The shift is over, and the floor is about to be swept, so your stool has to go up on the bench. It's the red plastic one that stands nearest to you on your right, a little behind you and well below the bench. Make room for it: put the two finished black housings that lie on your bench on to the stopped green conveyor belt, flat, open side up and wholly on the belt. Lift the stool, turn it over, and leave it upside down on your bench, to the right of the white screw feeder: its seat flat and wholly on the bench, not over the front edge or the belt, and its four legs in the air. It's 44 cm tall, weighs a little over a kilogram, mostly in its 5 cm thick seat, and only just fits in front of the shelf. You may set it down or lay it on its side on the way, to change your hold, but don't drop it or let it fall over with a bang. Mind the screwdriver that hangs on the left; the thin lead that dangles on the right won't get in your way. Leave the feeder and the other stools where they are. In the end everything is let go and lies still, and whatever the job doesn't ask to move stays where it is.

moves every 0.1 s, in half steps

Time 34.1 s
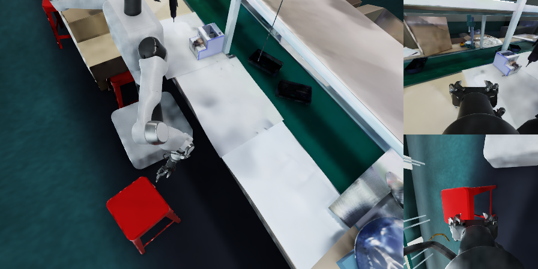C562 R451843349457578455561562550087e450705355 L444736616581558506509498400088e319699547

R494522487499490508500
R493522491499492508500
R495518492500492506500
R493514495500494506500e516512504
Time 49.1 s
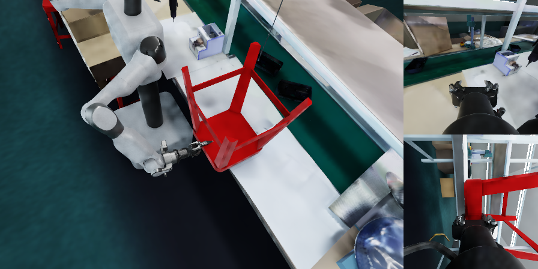C562 R521768374594501535500400501050e402694368 L444736616581558506509498400088e319699547

R501500515503498499539
R503500516503498499539
R503506516502498501533
R498514516499496504514
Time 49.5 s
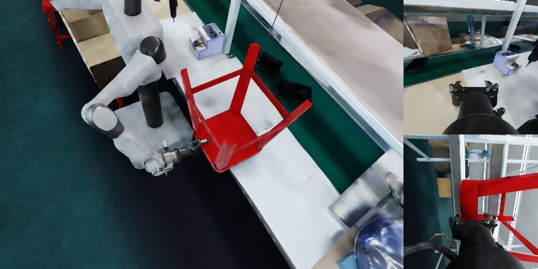C562 R522766375593498536497400500086e402695368 L444736616581558506509498400088e319699547

R496518511498498506500
R496514505
R497508503
R497506501
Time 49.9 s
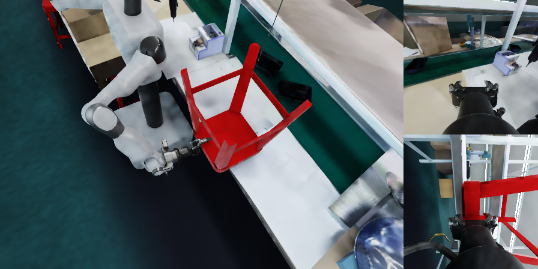C562 R522767376593499536499400500087e402695368 L444736616581558506509498400088e319699547

R470504489
R442502477
R449506477
R451502476499502504500
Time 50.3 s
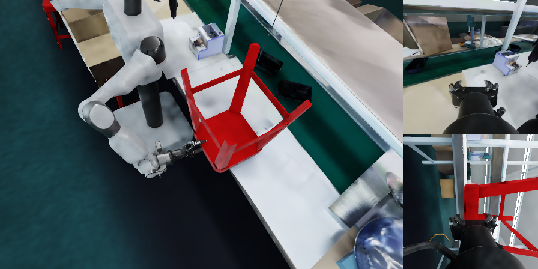C562 R513767373593500536499400500087e400692370 L444736616581558506509498400088e319699547

R446494474499500504500
R445498469498502506500
R474480471495508519500e475436516
R496462471491512531500e475392523
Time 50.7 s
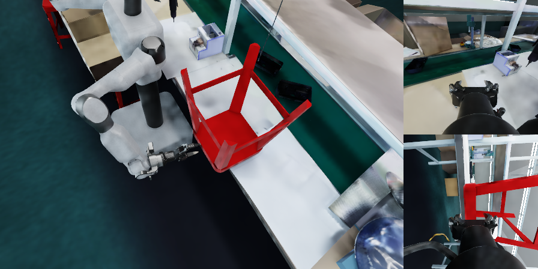C562 R505767368594507533507400502087e396685372 L444736616581558506509498400088e319699547

R513440477488510532500
R521442484490510534500
R514462497493506519500e491432524
R505484508e485490518
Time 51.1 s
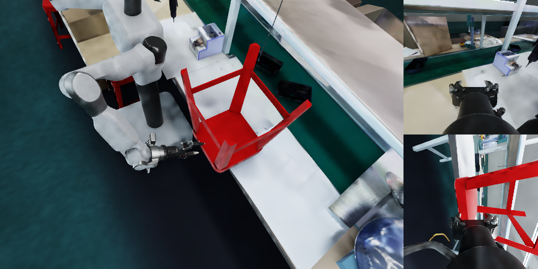C562 R508757363593529524528404508087e395663376 L444736616581558506509498400088e319699547

R502498507
hold
hold
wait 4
R520502509501498503500
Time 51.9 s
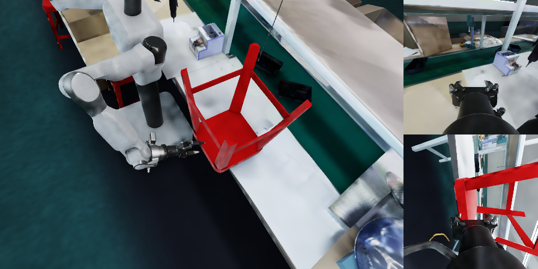C562 R508757364592529525528404508087e394664377 L444736616581558506509498400088e319699547

R543506518
R549502524e489534500
R539500521e477542511
R536496517
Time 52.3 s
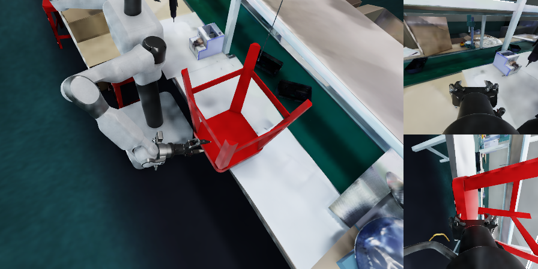C562 R515759366592531525530405508088e393668377 L444736616581558506509498400088e319699547

R539492523
R536492524e493526502
R534492523e488532504
R534492523
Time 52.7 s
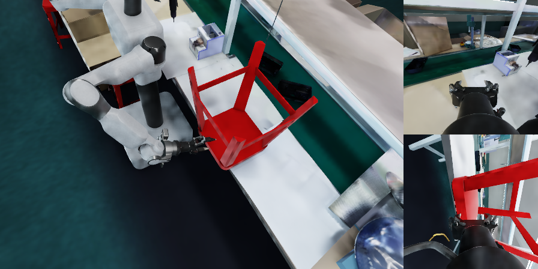C562 R522759370592531525530405508088e392673376 L444736616581558506509498400088e319699547

R534492523
R534492523
R534492523e498528499
R534492523e495532502
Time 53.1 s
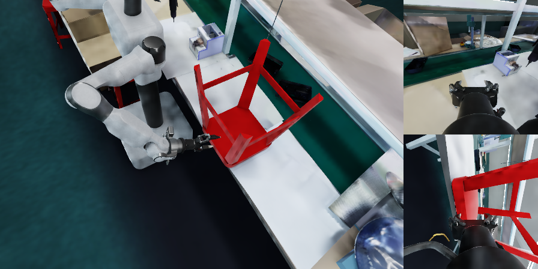C562 R527758373592531525530405508088e393676375 L444736616581558506509498400088e319699547

R534490523
R534492523
R534492523
R532492522e504524495
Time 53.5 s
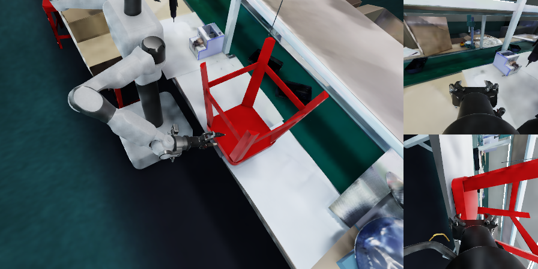C562 R533758376592531525529405508088e394680374 L444736616581558506509498400088e319699547

R532492522e503528497
R534492523
R536492524
R534492523
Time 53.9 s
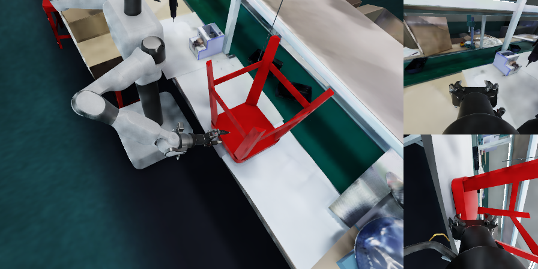C562 R538758379592530525529405508088e395684373 L444736616581558506509498400088e319699547

R534492523
R501488504
R467482486
R449480471
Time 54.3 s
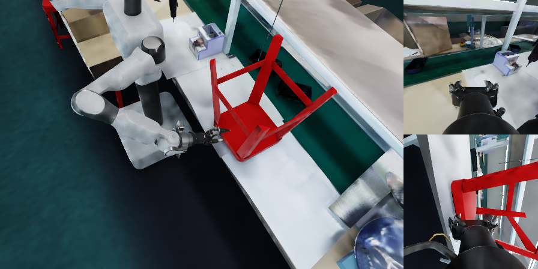C562 R538756380592529526528404507088e395683373 L444736616581558506509498400088e319699547

R456480469e467478531
R468480476e474484525
R465468472
R456456469
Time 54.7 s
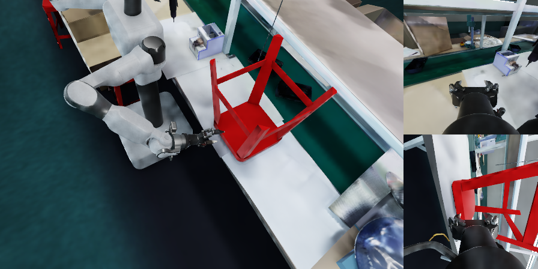C562 R529749375592529526528404508088e389678378 L444736616581558506509498400088e319699547

R470470476
R493492491
R506502500
R508502501
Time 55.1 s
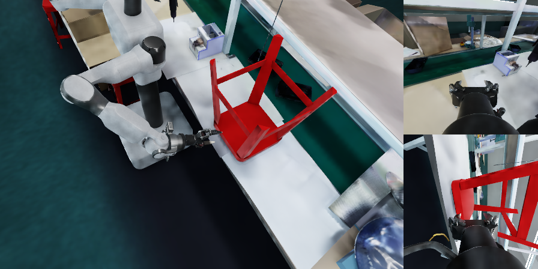C562 R527747373592529526528404508088e388675380 L444736616581558506509498400088e319699547

R500500500
R500500500
hold
hold
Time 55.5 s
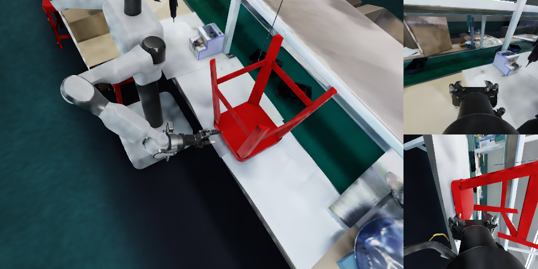C562 R527747373592529526528404508088e388675380 L444736616581558506509498400088e319699547

hold
hold
hold
hold
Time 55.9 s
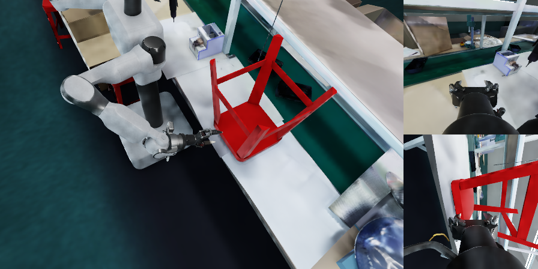C562 R527747373592529526528404508088e388675380 L444736616581558506509498400088e319699547

hold
hold
hold
hold
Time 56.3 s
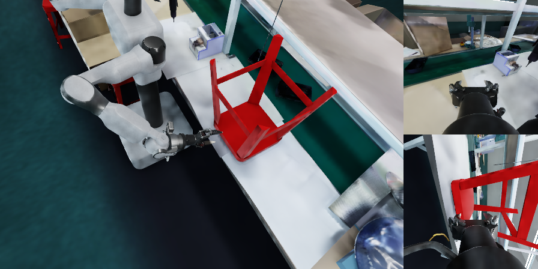C562 R528747373592529526528404508088e388675380 L444736616581558506509498400088e319699547

done
